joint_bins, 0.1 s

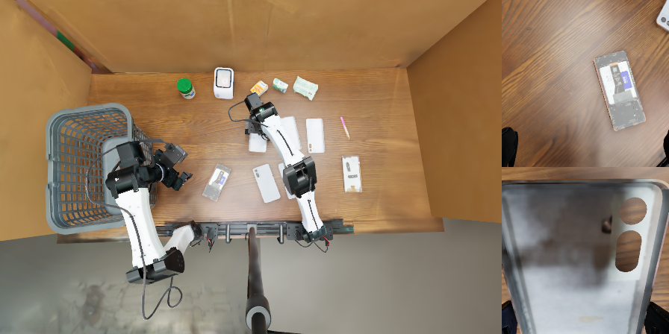R joints 26 140 126 -74 0 30, 446 -31 74, 8 4 -100, -8 -100 -4, 81. L joints 19 76 78 -81 26 56, 255 258 248, 30 -36 -88, -67 -74 7, 95. Camera 141 1 1019, 15 0 -99, 0 -100 0

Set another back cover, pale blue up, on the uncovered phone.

129 113 104 146 129 120 206 125 126 124 131 132 117 255
